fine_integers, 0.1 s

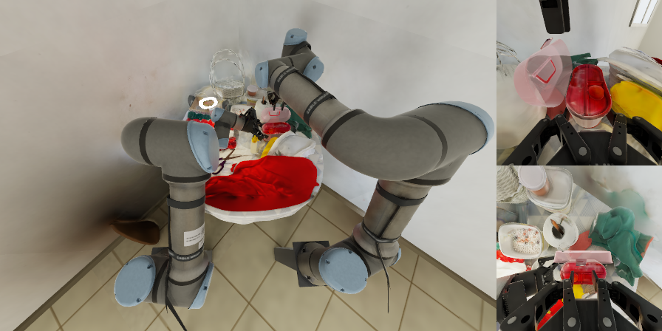R 709 -199 189, 0 0 -100, 0 -100 0, 40. L 662 -150 51, 7 -86 -51, -100 -9 1, 75. Camera 78 -5 762, 46 -4 -89, -3 -100 3
70865,-19939,18896,31377,-38,64,4029,66193,-15010,5146,16751,-15201,9409,7547

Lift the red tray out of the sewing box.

70769,-19840,18816,31370,-203,39,3977,66205,-15003,5143,16749,-15201,9405,3602
